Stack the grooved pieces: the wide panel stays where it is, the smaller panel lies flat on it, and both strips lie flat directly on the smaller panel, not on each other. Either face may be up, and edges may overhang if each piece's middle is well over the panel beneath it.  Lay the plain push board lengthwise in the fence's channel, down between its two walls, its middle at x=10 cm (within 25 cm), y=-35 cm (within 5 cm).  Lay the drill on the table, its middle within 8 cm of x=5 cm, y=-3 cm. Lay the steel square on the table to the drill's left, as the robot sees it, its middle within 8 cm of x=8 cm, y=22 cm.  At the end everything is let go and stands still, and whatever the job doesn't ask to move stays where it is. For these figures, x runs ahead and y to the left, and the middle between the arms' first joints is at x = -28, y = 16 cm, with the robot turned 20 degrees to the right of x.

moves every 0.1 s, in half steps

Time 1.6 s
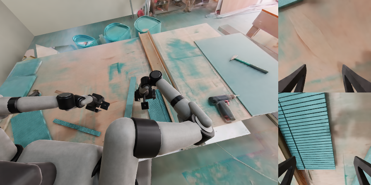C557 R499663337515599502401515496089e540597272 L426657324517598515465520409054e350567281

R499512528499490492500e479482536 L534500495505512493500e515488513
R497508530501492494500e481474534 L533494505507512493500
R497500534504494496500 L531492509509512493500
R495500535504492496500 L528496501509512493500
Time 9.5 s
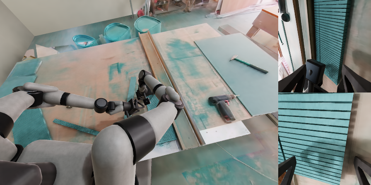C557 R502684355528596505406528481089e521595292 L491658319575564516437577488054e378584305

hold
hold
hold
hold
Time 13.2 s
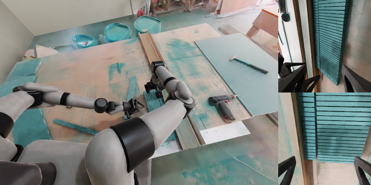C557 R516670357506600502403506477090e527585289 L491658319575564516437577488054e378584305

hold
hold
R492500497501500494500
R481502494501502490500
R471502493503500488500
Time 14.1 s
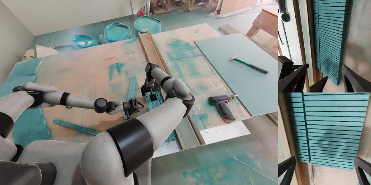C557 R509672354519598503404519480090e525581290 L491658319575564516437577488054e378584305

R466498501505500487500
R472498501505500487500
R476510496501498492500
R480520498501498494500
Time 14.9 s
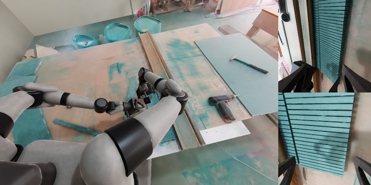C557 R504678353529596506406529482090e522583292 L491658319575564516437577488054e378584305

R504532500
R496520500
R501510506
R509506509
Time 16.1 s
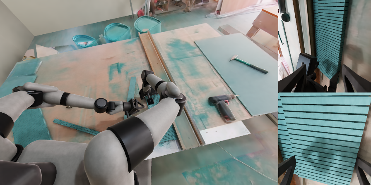C557 R508683354526597506406526480090e521587292 L491658319575564516437577488054e378584305

R531498507501502494500
R533498505501502492500
R535498507501502492500
R539498506501502492500
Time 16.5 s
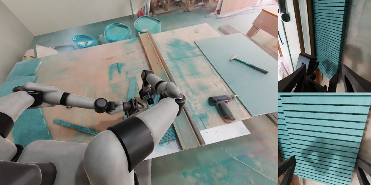C557 R507683354525597505406525479090e521587292 L491658319575564516437577488054e378584305

R543498508503502492500
R545498506503504492500e509506493
R547496508503504492500
R551496507503504490500
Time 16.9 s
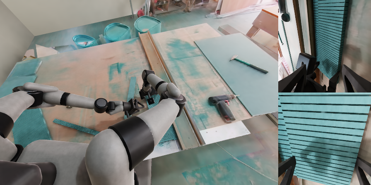C557 R508684355523597505405524479090e521588292 L491658319575564516437577488054e378584305

R553496507503502488500
R555496507503504488500
R557496509503504488500
R559496509503504488500
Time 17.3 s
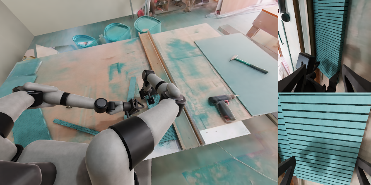C557 R508684355522597504405523478090e521588292 L491658319575564516437577488054e378584305

R561496508505504486500
R561494508505504486500
R561494508505506486500
R561494508505506486500
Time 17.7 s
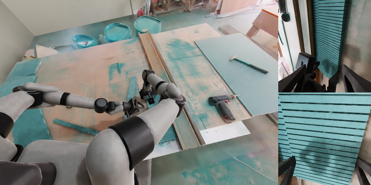C557 R508684355522597504405522478090e521588292 L491658319575564516437577488054e378584305

R561494508505506486500
R559496509505506486500
R561496508505506486500
R561494508505506486500
R561494508505506486500
R561488508503506488500
R563482508503506490500
R563472510503506494500
R563462510502504496500
R565454512502504498500
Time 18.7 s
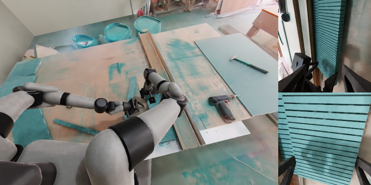C557 R508681355516599503404516478090e522587292 L491658319575564516437577488054e378584305

R567454512502504498500
R565462512503504494500
R563470510505504489500
R561480508505506487500
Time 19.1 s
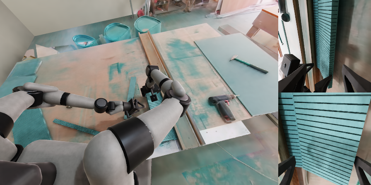C557 R509676355512599502403512478091e524585291 L491658319575564516437577488054e378584305

R561486508503506488500
R559488509503506488500
R559490509505506487500
R557492509505504486500
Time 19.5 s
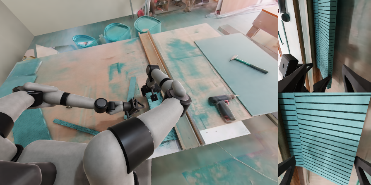C557 R509676355511599502403511478091e524584291 L491658319575564516437577488054e378584305

R557492509505504486500
R557492509505504486500
R557492507505504486500
R563482508503504490500
R567472510502504496500
R569466512502506498500
R569468510502508496500
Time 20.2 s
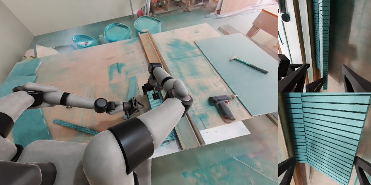C557 R511672356505600501403505478091e525583290 L491658319575564516437577488054e378584305

R563480506503506492500
R557490505503506490500
R553496505503504488500
R551498503503504488500
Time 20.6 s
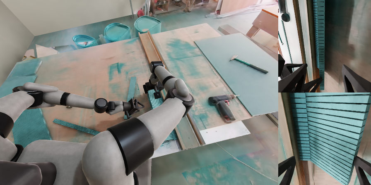C557 R513670356504600501403504478091e525583290 L491658319575564516437577488054e378584305

R551498503503504488500
R551498503503506488500
R549498504503504488500
R551498503503506488500
R551498503503506488500 L518512500
R551498503503504488500 L534524501
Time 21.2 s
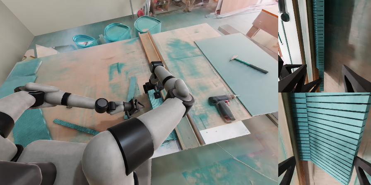C557 R513670356504600501403504478091e526583290 L492660319575564515437577487054e380585305

R551498503503506488500 L554534499
R551498503503506488500 L560538500500500498500
R551498503503506488500 L556538501
R551498503503506488500 L552534499
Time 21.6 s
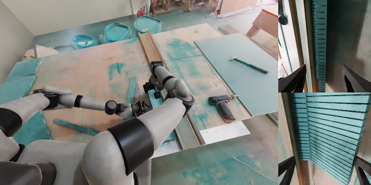C557 R513670356504600501403504478091e526583290 L503667319576564515437577487054e389594307

R551498503503504488500 L544528502
R549498504503504488500 L539524504
R551498503503506488500 L528522503
R549498504503506488500 L524520504
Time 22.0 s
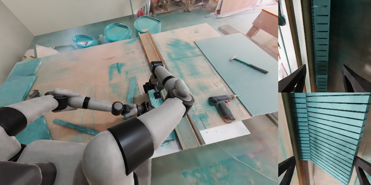C557 R513670356504600501403504478091e526583290 L509672320576564516438577487054e396599307

R551498503503506488500 L516510501
R551498503503504488500 L514508499
R551498503503506488500 L514510501
R551498503503506488500 L510508501
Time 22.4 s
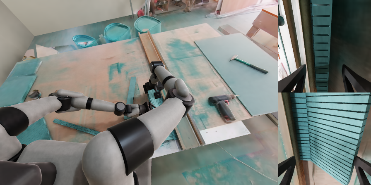C557 R513670356503600501403504478091e526583290 L512674321576564516438577487054e398601307

R551500503503506488500 L510506499
R549498504503504488500 L510506499
R551498503503504488500 L508506499
R551498503503506488500 L508506497
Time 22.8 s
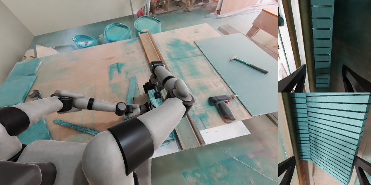C557 R513670356503600501403503478091e526583290 L513675321576564516438577487054e400602307

R551500503503506488500 L508506501
R549500504503506488500 L508506501
R549498504503506486500 L508504499
R551498503503506486500 L506504497500502498460
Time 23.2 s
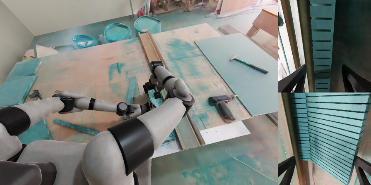C557 R513670356504600501402504478091e526583290 L514676321576564516438577487047e401603306

R551498503503504488500 L504502498500502498460
R551498503503504488500 L502500502502500500466
R549500504503504488500 L502500500502500500486
R549500504503504488500 L500502500500500500491
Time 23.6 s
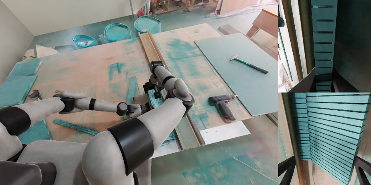C557 R513670356504600501403504478091e526583290 L515676321576563515438578487016e401604306

R551500503503504488500 L500500500500500500491
R551498503503504488500 L500502500500500500491
R549498504503504488500
R549498504503506488500
R549498504503506488500
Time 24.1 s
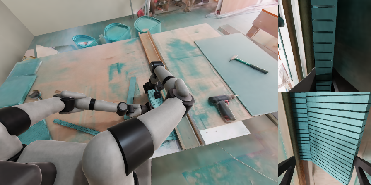C557 R513670356504600501403504478091e526583290 L515676321576563515438578487016e401604306

R549500504503504488500
R549500504503504488500
R551498503503504488500
R551498503503506488500
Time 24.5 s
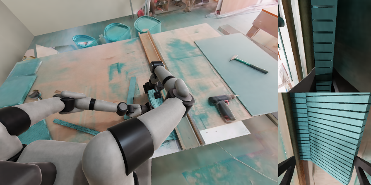C557 R513670356503600501403503478091e526582290 L515676321576563515438578487016e401604306

R538498500503504488500
R526496500503504488500
R516494497503504488500
R504494496503504490500
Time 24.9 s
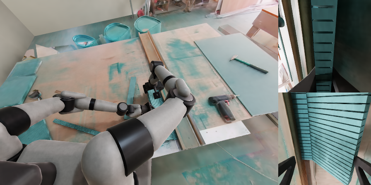C557 R513670356507600502402508480090e526582290 L515676321576563515438578487016e401604306

R493494495501502494500
R485494493
R486494497
R490484499e494478503
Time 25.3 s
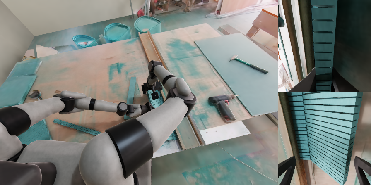C557 R510669355509600502402509481090e526580289 L515676321576563515438578487016e401604306

R492476499e494470501
R490468503
R492466505
R492470499
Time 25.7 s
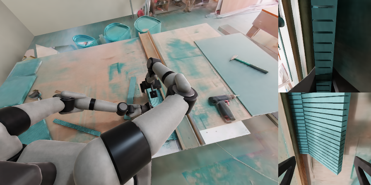C557 R508663355509600502402509481090e525575289 L515676321576563515438578487016e401604306

R496482496
R505486510504498498460 L496496498
R512490517506498497460 L490488499
R514488525508498497460 L490480497
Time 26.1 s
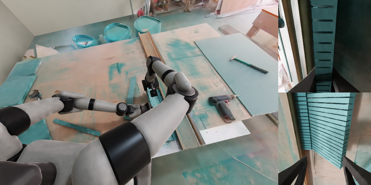C557 R509661357511599505403512480047e525574289 L514676320576563514438577487016e400603306

R511486527508498499460 L490476499
R510490525508498499460 L490474503
R508494517504500500477 L496476502
R506504518504500500500e491498507 L492476505
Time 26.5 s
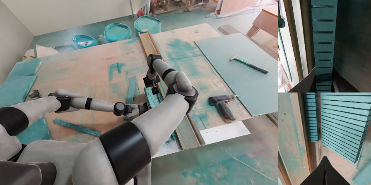C557 R512659361513599510403514481000e525574290 L511673319576564514438577487016e397601307

R502510522506500499500 L486472503502500502490
R502514522506498497500 L482468504
R502514522506498499500 L481470508500498502490
R502518522506498499500 L482470506
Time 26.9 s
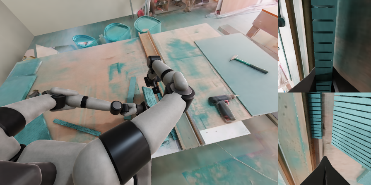C557 R514662365515598514404518481000e524575291 L507669319574566514436575487016e393597307

R501510516 L489476507
R500510518504498502500 L487480509502498500490
R500512524508498501500 L479482510500498502490
R502516526508498499500 L475482508498498504490
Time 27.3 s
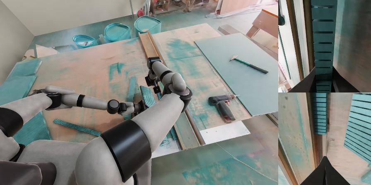C557 R516664369516597519404520480000e523577292 L503667320573567514435574485016e390594307

R502518522506498499500 L473484511498498504490
R502516524506500501500 L475482510498498504490
R502516524506498501500 L475482508498500504490
R502516526506498499500 L476480504498502504490
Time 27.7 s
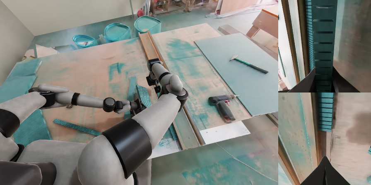C557 R518667374518596523404522481000e521580294 L497666322569571514431571483016e386590307

R498512518 L484484505
R495512513504498502500 L485484507500500502490
R497514510 L480484506498500502490
R501518506 L476482504498500504490
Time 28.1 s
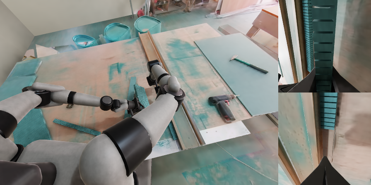C557 R519670376518595525405524481000e519582295 L492665322567573513429568482016e383586307

R499520506 L475484508498498504490
R495518509 L475484508498500504490
R495518509 L474484506498500504490
R495518509502500502500 L476484506498500504490
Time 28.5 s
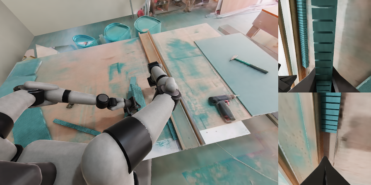C557 R520674377518595526405524481000e517585296 L486664324564576513427565480016e380582306

R495512507 L484486505
R496512504 L482486504498500502490
R500510504 L478484504498500504490
R498514502 L476484506498500504490
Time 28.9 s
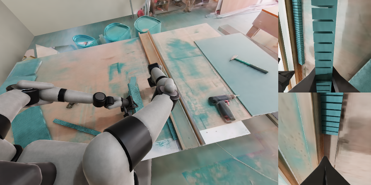C557 R521676378519595526405524481000e516586297 L482663325561578512425562478016e377579304

R498514502 L475486508498498504490
R496514504e477496510 L474486506498500504490
R496514504e475494512 L476484504498500504490
R494510505 L474484506498500504490
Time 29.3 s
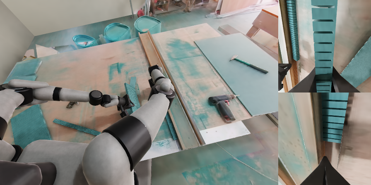C557 R522679378519595526405524482000e513587298 L476662326558581511422558476016e374576303

R491504507 L482486506
R496506502 L482486506498500502490
R498508502 L478486506498500504490
R500512502e475500510 L476482506498500504490
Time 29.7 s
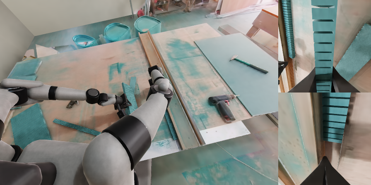C557 R523681379519595526405524482000e511587299 L471661327555583510421555475016e372573301

R496514502e469498513 L475484508498498504490
R494510503 L474484506498498504490
R492508505 L474484506498500504490
R496510502 L474484506498500504490
